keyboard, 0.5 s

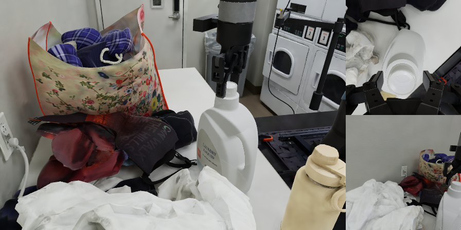R 133 258 586, 0 100 0, 61 0 80, 62. Camera 551, 0 50 87, 100 0 0

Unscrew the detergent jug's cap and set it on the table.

> x62
